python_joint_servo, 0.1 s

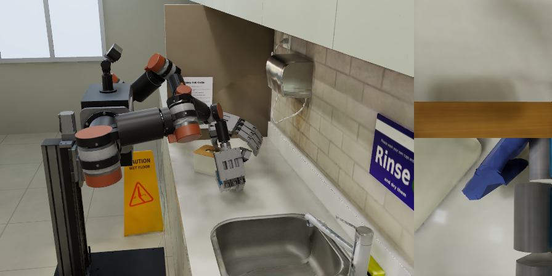R joints 6 99 144 57 97 -78 -35, 508 -183 91, -3 89 -46, 39 44 81, 0, tips -97 -78 126, -87 -92 122, -50 -87 90, -26 -103 87. L joints -44 111 -160 78 -49 -50 98, 533 38 113, 14 37 -92, 99 -8 12, 143, tips -103 37 147, -157 205 126, -125 219 128, -95 235 127. Camera 173 -1768 840, 13 93 -34, 99 -14 0
right.servo_j([0.110, 1.737, 2.517, 0.989, 1.701, -1.361, -0.602])
right.gripper.move(0.000)
right.move_thumb(-0.097, -0.078, 0.126)
right.move_index(-0.087, -0.092, 0.122)
right.move_middle(-0.050, -0.087, 0.090)
right.move_ring(-0.026, -0.103, 0.087)
left.servo_j([-0.773, 1.943, -2.799, 1.363, -0.848, -0.880, 1.717])
left.gripper.move(0.143)
left.move_thumb(-0.103, 0.037, 0.147)
left.move_index(-0.157, 0.205, 0.126)
left.move_middle(-0.125, 0.219, 0.128)
left.move_ring(-0.095, 0.235, 0.127)

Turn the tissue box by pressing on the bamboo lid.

right.servo_j([0.091, 1.765, 2.473, 0.927, 1.560, -1.305, -0.720])
right.move_thumb(-0.097, -0.078, 0.125)
right.move_index(-0.087, -0.093, 0.122)
right.move_middle(-0.050, -0.087, 0.089)
left.gripper.move(0.144)
left.move_index(-0.158, 0.206, 0.126)
